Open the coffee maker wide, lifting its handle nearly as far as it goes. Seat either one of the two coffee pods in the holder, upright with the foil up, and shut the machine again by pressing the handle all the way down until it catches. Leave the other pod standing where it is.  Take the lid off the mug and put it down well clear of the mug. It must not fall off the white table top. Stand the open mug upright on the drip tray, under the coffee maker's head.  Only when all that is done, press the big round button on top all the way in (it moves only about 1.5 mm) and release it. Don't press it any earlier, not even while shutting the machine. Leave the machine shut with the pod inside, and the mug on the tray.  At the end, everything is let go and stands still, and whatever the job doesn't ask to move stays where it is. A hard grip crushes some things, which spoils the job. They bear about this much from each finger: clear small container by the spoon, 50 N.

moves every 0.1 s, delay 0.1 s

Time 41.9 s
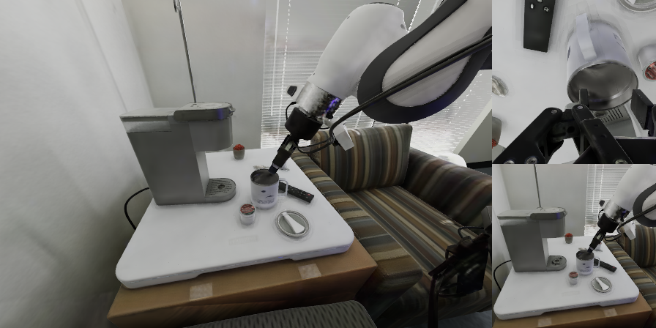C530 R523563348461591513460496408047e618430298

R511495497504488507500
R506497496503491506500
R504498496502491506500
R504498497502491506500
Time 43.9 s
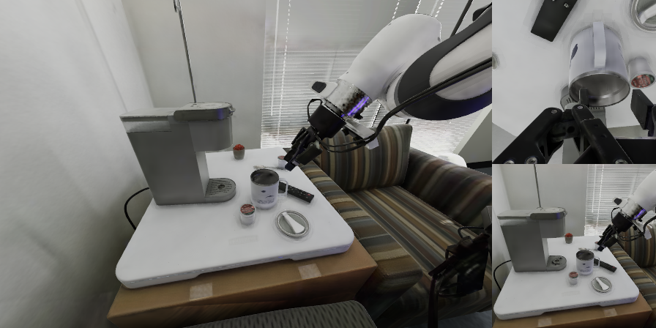C530 R531560347447584508485500401047e639434307

hold
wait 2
R500514500500498500500
R500528501500496500500
R499532501499495500500
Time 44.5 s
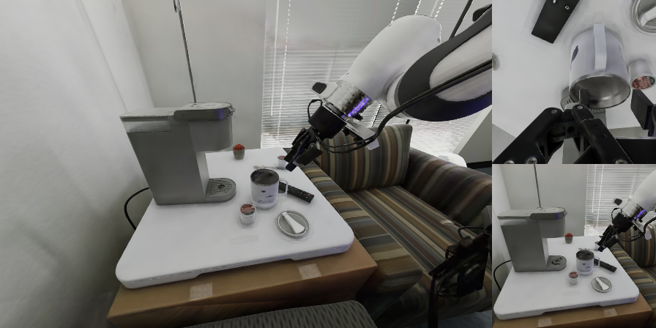C530 R532562347447585508485500401047e639435308

R496535503499495500500
R493532505500495501500
R492528506501495501500
R492521505501496501500
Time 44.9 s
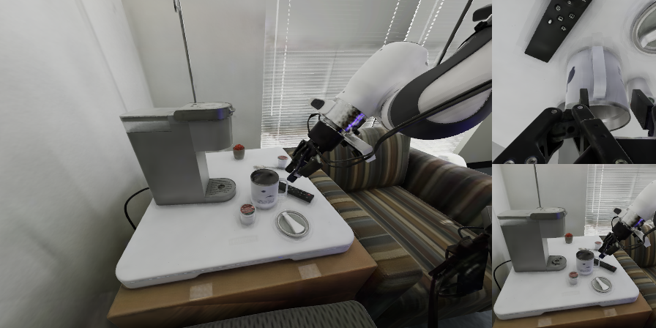C530 R533571347448585505489499401047e638441312

R492517505501497501500
R492514505
R493513505
R493513505
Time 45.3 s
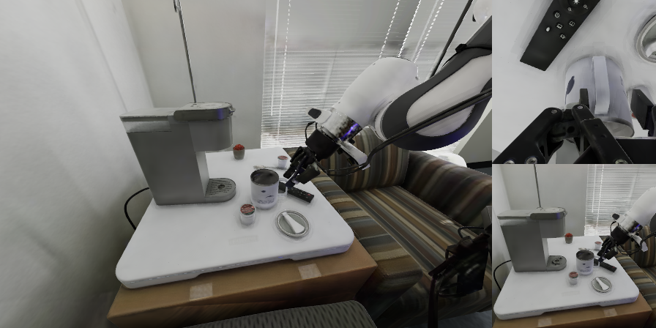C530 R532576347447585504490498400047e637445315

R494513505
R494513505
R494512504
R494509504
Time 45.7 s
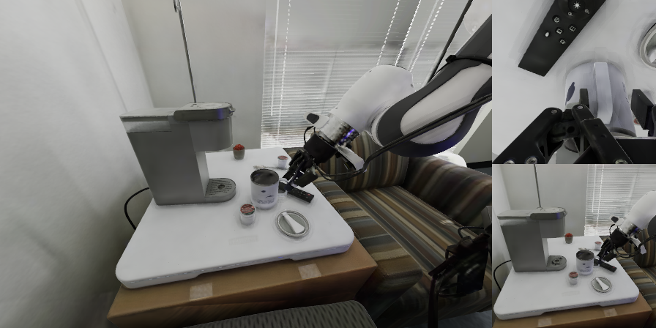C530 R532579347447585504490498400047e635447316

R495506504
R495504504
R496503504
R496502504
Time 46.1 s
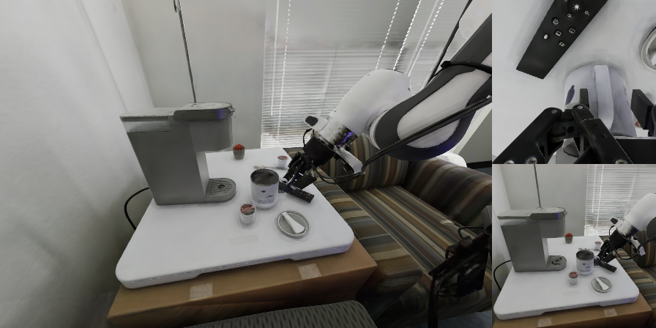C530 R531580347447585504490498400047e634448316

R497502504
R497502503
R498502502
R499502501
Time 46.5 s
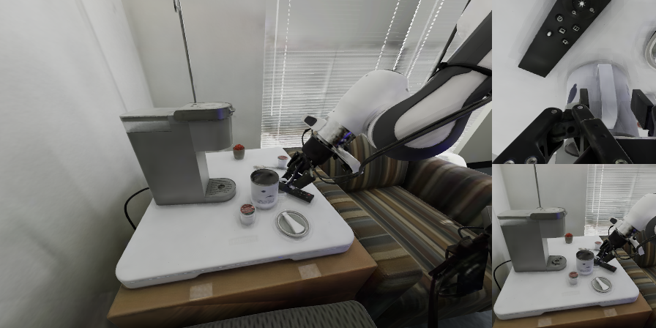C530 R530580348447585504492500400047e634449317

hold
hold
hold
hold
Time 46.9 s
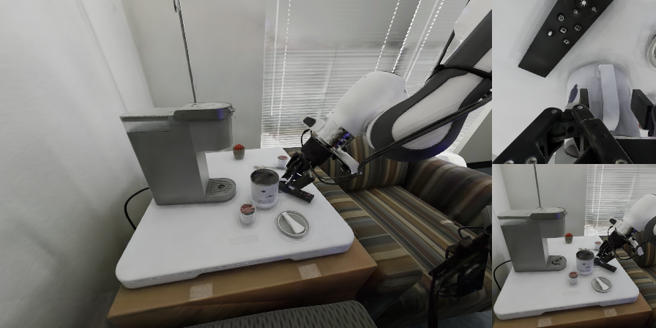C530 R530581348447585504492500400047e634449317

hold
R501499500500500500460
R501499500500500500460
R501499500500500500460
R501499500500500500466
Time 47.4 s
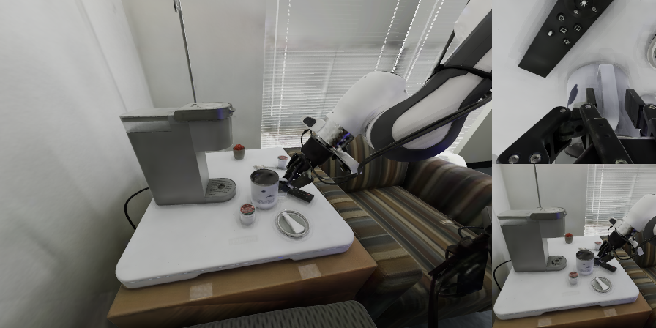C530 R530581348447585504492500400035e634449317

R501499500500500500475
R501499500500500500484
R501499500500500500486
R500499500500500500486
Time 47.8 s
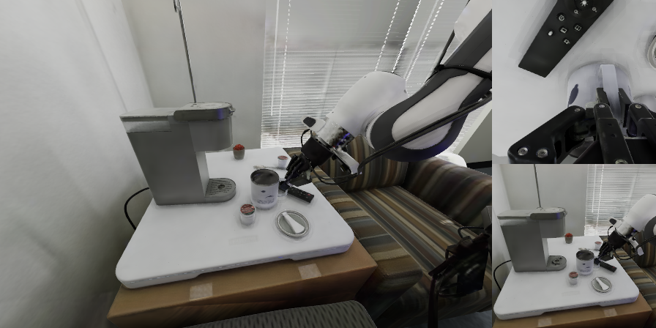C530 R530581348447585504492500400014e634449317

R500499500500501500486
hold
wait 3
R500486499
R500473499
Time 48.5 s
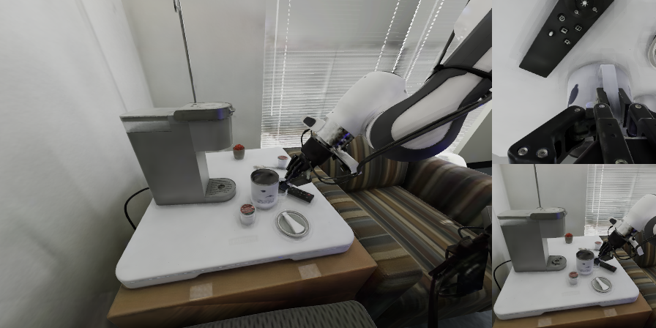C530 R530581348447584504492500400014e634449317

R500461499
R502451498
R505461497
R507474496
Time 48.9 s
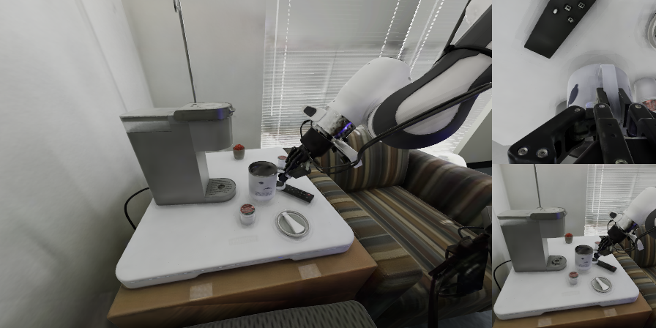C530 R528573349445583505491500400014e636446315

R507487495
R505493494
R503495496
R501496499
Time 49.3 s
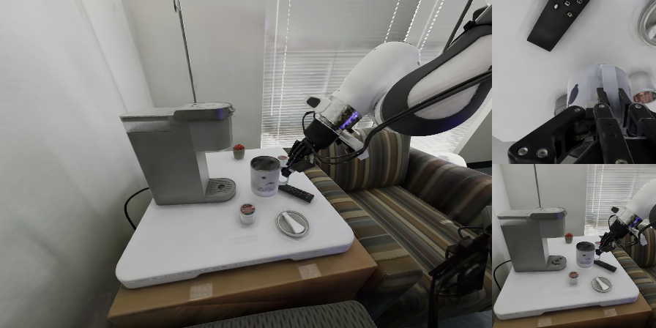C530 R530569348446584505492500400014e639441313

R500497501
R499498502
R499499501
hold
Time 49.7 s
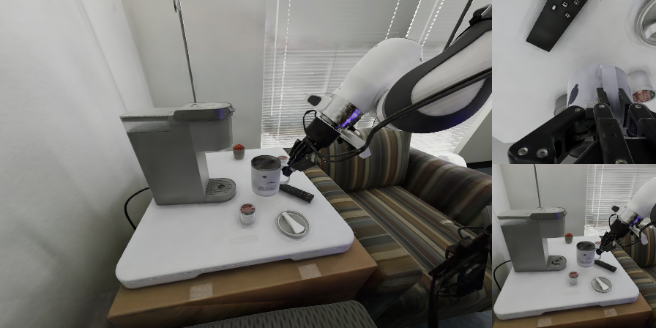C530 R530568348447585504491500400014e639441312

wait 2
R485501504
R470501508500501500490
R456502511
R458504511
R455508513500502500490
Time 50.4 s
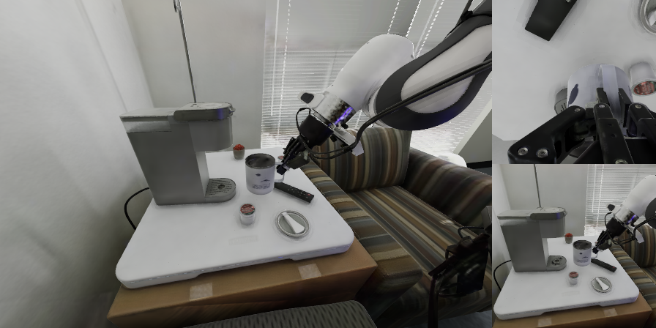C530 R525566349447585505491500400014e635441312

R454511516
R451514518500503500490
R459514516500503501490
R457515516500503501490
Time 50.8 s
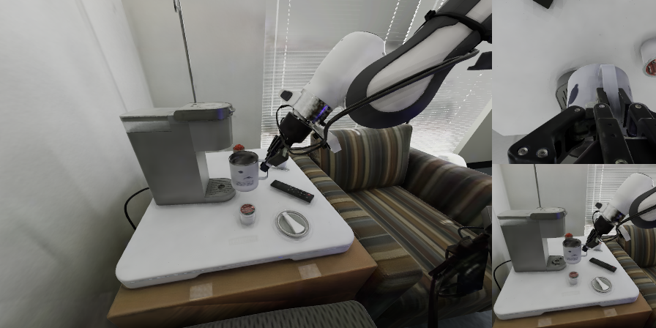C530 R513565351448585506489500401014e627443312

R459515516
R461515516499503500490
R466515515
R471517513
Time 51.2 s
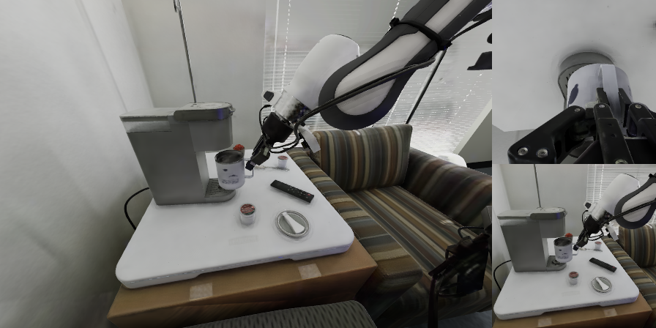C530 R503565354447585507487500401014e620446312

R476519512
R479520511
R482520510
R486519508
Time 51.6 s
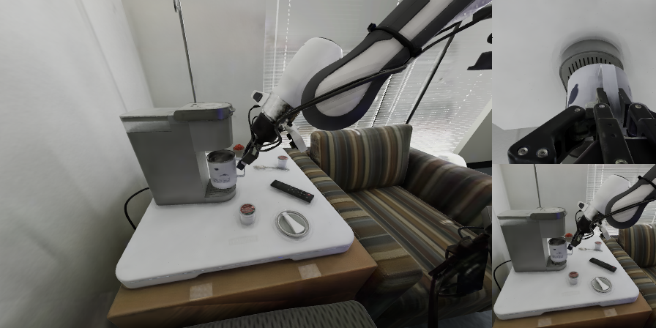C530 R496566356447585507486500401014e615450312

R490521506
R493522505
R495522505
R495522504
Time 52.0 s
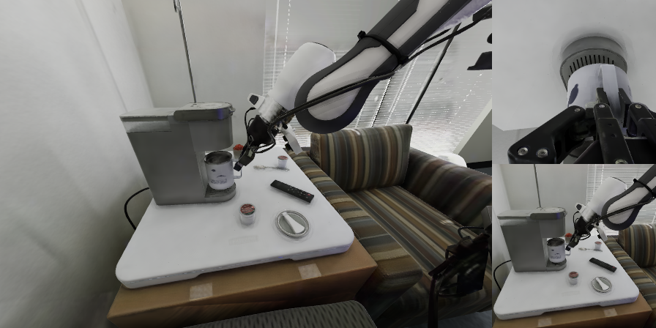C530 R494568357447585507486499401014e613453313

R495522504
R496520504
R496518504
R496516504
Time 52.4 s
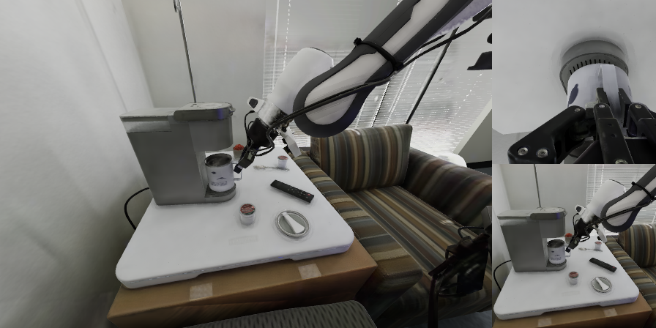C530 R494570357448585507485499401014e613454313

R496514504
R496514503
R496513502
R496509502
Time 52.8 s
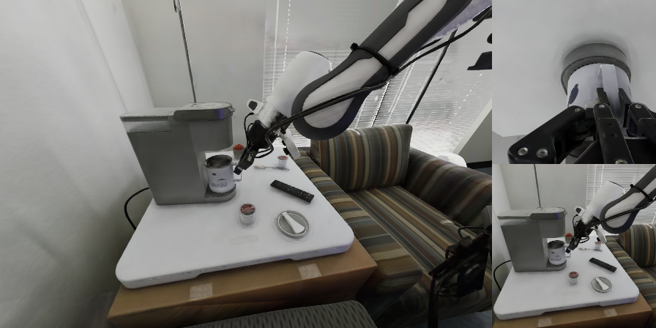C530 R494572357448585507485499401014e612455313

R497504502
R500503501
R502503500
R502503499
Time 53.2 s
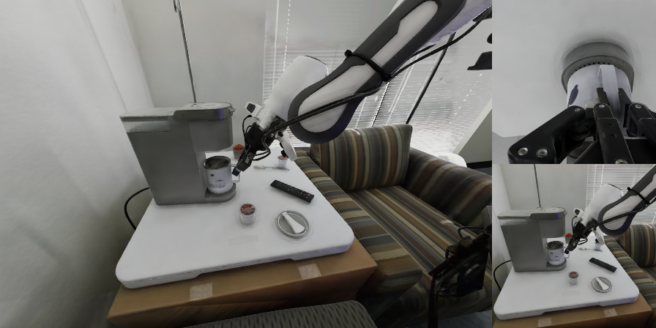C530 R492573358448585507485499401014e611457314

R503503499
R503503499
R503503499
R503503499
